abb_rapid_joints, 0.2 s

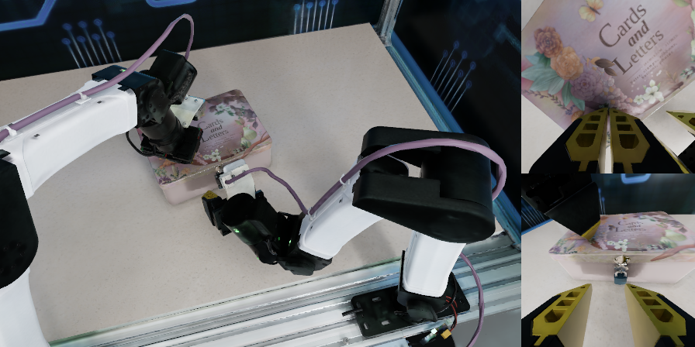R joints 60 102 28 46 38 22, 277 -21 65, 87 31 -37, 30 -95 -8, 42. L joints -37 114 93 -53 -1 -7, 354 40 99, 22 -14 -97, -50 -86 1, 3. Camera -103 -8 702, 53 -13 -84, -23 -97 0
T_ROB_R: MoveAbsJ [60.4,102.3,27.9,46.4,37.8,22.4], vmax, fine, tool0;
T_ROB_R: g_MoveTo 42.0;
T_ROB_L: MoveAbsJ [-37.2,113.8,92.8,-52.9,-0.9,-7.4], vmax, fine, tool0;
T_ROB_L: g_MoveTo 2.6;

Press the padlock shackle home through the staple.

T_ROB_R: MoveAbsJ [63.6,98.2,24.6,38.6,42.9,25.5], vmax, fine, tool0;
T_ROB_L: MoveAbsJ [-36.7,107.3,91.0,-51.7,-1.5,-6.6], vmax, fine, tool0;
T_ROB_L: g_MoveTo 10.8;
